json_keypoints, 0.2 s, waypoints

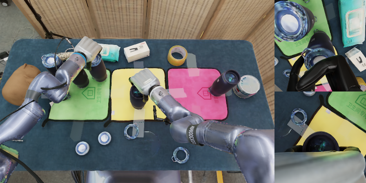R 487 -20 176, -16 21 -97, 81 59 0, 75, tips -10 85 130, -20 146 143, -27 81 91, -40 84 74, -56 80 64. L 626 186 183, -5 -13 -99, 95 -33 0, 74, tips 21 82 132, 34 142 144, 34 79 85, 49 83 74, 61 81 59. Camera 229 -18 865, 35 1 -94, 3 -100 0
{"right": {"points": [505.6, -45.0, 291.8, 448.4, -48.2, 176.2, 525.0, 7.8, 175.7], "thumb": [-10.3, 85.4, 130.3], "index": [-19.8, 146.2, 142.8], "middle": [-26.6, 81.1, 90.6], "ring": [-39.9, 83.6, 74.4], "little": [-55.9, 79.6, 64.5]}, "left": {"points": [631.4, 202.1, 301.7, 670.3, 170.7, 182.9, 581.6, 201.3, 182.9], "thumb": [20.5, 81.6, 132.0], "index": [33.8, 142.3, 144.0], "middle": [33.9, 78.8, 84.9], "ring": [48.9, 82.6, 74.4], "little": [61.1, 81.3, 59.0]}}

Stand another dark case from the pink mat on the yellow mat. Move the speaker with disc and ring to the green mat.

{"right": {"points": [507.4, -45.0, 288.8, 458.9, -41.9, 173.1, 518.4, 1.7, 172.8], "thumb": [-10.3, 85.3, 130.4], "index": [-19.8, 145.6, 142.9]}, "left": {"points": [631.6, 202.2, 297.5, 661.0, 174.0, 178.8, 591.1, 198.2, 178.7], "thumb": [20.5, 81.5, 132.1], "index": [33.9, 142.0, 144.0]}}
